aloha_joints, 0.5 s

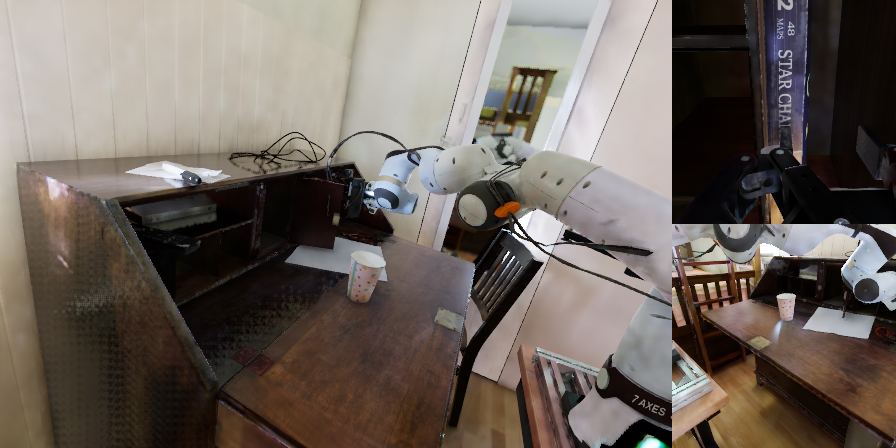R joints -32 75 -16 -40 134 139 -34, 818 -539 171, 99 -12 -4, 4 -1 100, 52. Camera 353 587 434, 32 -89 -33, -91 -39 16
[-0.555, 1.304, -0.278, -0.697, 2.343, 2.423, -0.598, 0.60]

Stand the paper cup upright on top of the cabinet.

[-0.588, 0.995, -0.227, -1.238, 2.381, 2.224, -0.806, 0.64]
